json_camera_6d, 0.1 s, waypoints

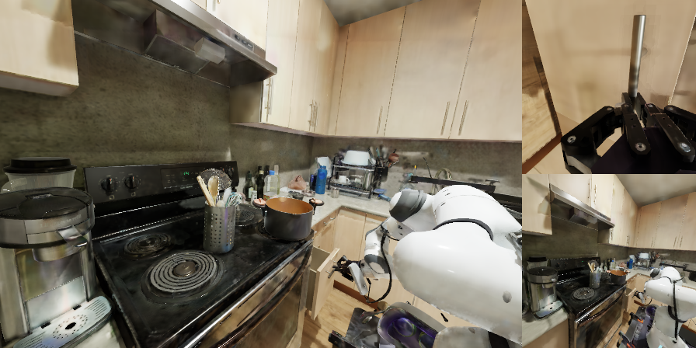R 421 532 1043, -58 37 72, -36 -92 19, 13. Camera 967, 6 -98 -17
{"arm": {"position": [0.421, 0.532, 1.043], "rotation": [-0.730, 0.149, -0.667, -0.357, -0.916, 0.186], "gripper": 0.013}}

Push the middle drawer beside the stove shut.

{"arm": {"position": [0.380, 0.524, 1.073], "rotation": [-0.730, 0.147, -0.668, -0.347, -0.921, 0.176], "gripper": 0.000}}
